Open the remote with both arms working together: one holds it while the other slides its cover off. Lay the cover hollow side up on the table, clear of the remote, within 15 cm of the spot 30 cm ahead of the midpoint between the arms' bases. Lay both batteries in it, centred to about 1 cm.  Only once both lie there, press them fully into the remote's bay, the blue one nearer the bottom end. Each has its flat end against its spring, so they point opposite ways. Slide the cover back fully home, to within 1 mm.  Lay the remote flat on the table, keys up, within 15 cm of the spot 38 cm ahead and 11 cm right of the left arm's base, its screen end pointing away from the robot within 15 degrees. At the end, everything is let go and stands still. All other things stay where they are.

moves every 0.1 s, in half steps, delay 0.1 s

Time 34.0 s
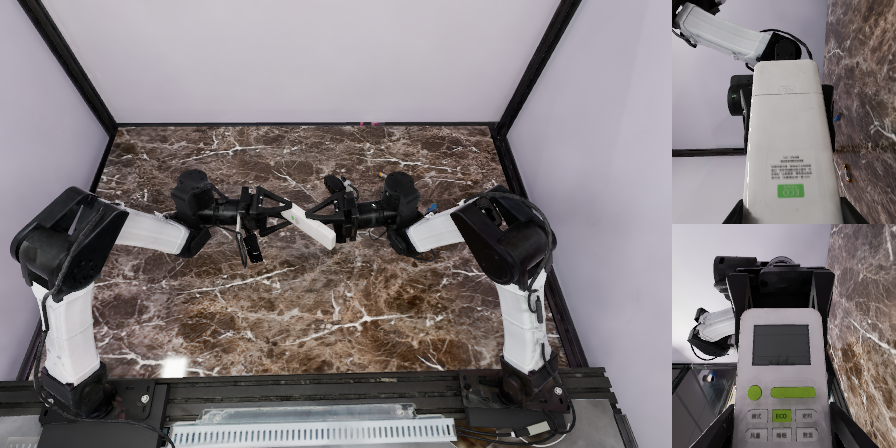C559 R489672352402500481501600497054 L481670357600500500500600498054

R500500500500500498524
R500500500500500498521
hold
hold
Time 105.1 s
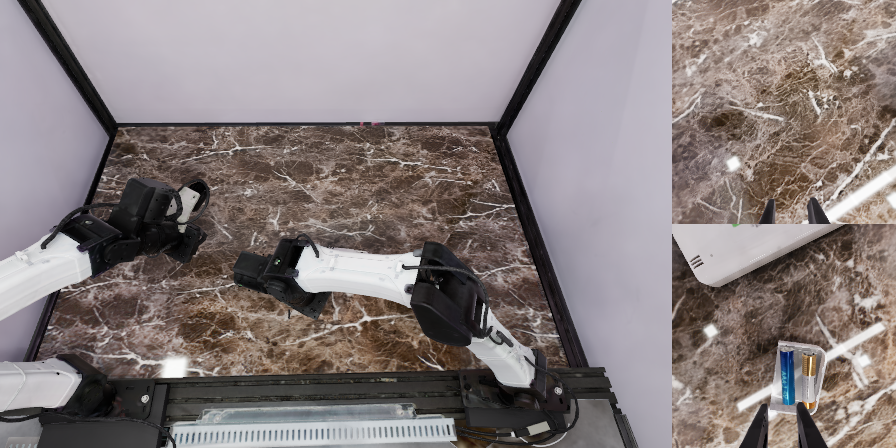C559 R491700322512597520586500450016 L435675350526582551589500454020

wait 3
R502504500498498500500
R502512500498494498500
R504518499500492498500
R504526499500490498500
R504526499500490498500
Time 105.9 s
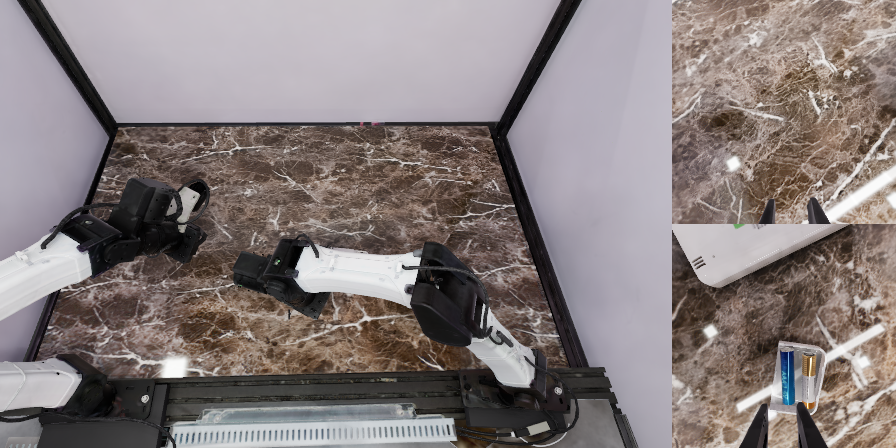C559 R492701322512597520587499450016 L435675350526582551589500454020

R502520500500492500500
R498512500500494502500
R498516500
R500522500
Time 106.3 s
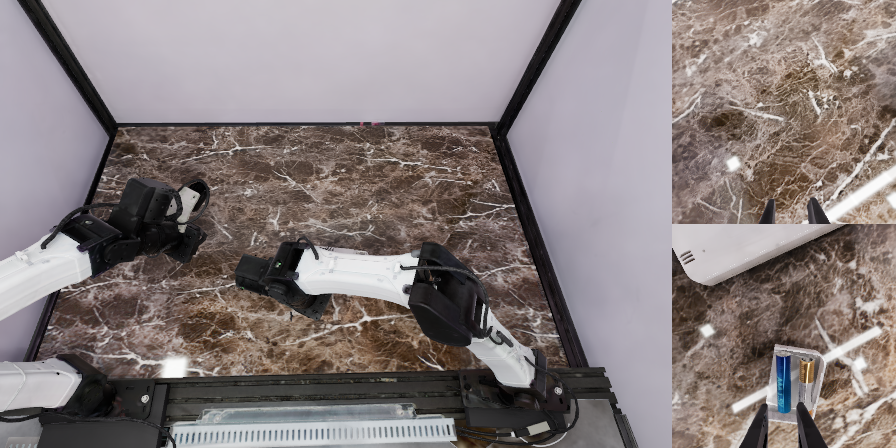C559 R492702321513597520588499452016 L435675350526582551589500454020

R500522500
R500524500
R498526500
R498526500
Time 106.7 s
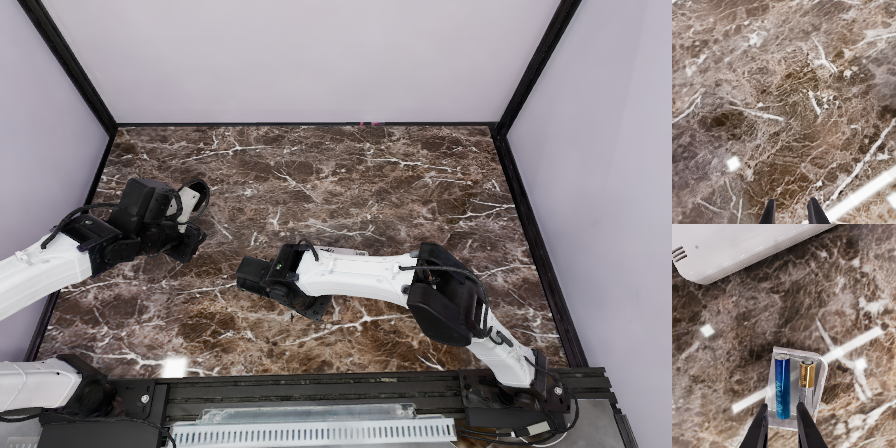C559 R492704321512597521588499452016 L435676350526582551589500454020

R498522500
R500520500
R500518500
R502518500
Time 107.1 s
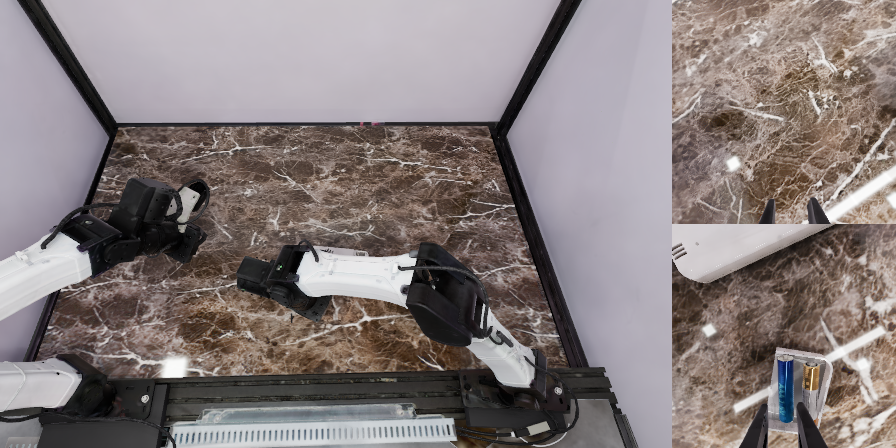C559 R492705322511597521588500452016 L435676350526582551589500454020

R502518500
R502516500
R500510500
R500506500
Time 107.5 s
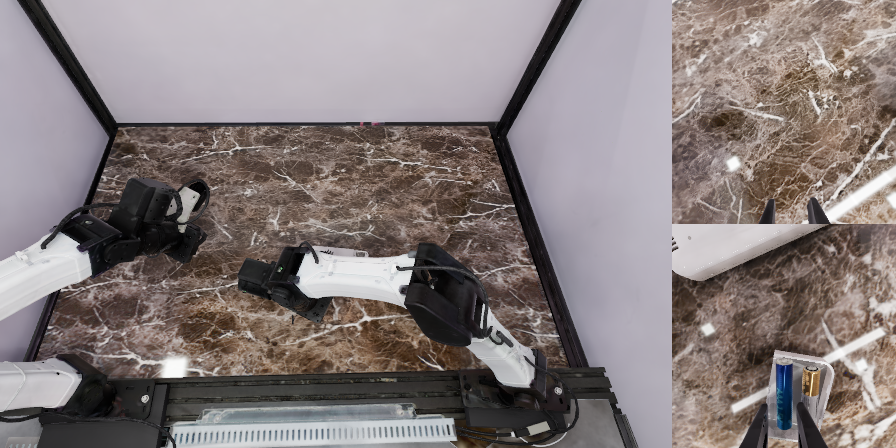C559 R492706322511597521588500453016 L435676350526582551589500454020

R500504500
hold
hold
hold
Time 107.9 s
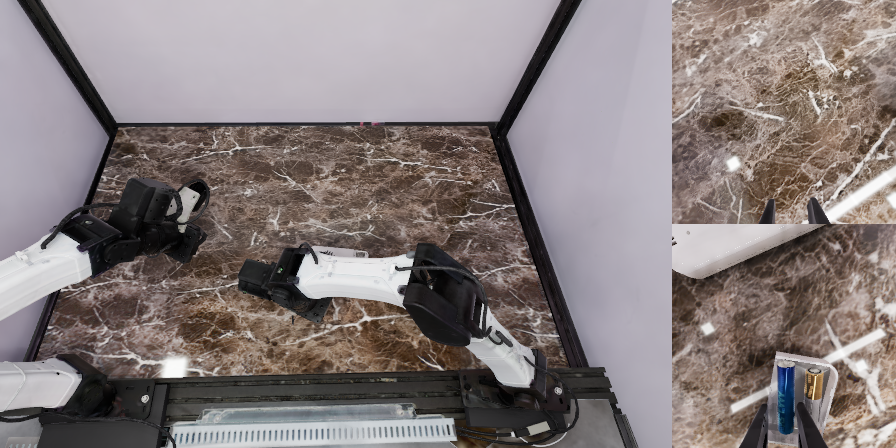C559 R492707322511597521589500454016 L435676350526582551589500454020

hold
hold
R500498500500500500484
R500498500500500500484
R500498500500500500492
